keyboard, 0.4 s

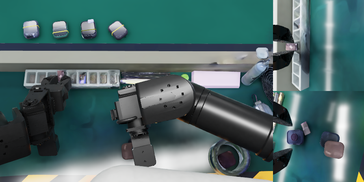R -15 827 198, -5 98 21, -97 0 -22, 55. L -222 815 294, -2 76 65, -100 -1 -2, 17. Camera 864, 0 95 30, 100 0 0

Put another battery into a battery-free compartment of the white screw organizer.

R> a1 f20 w3 L> f6 z13
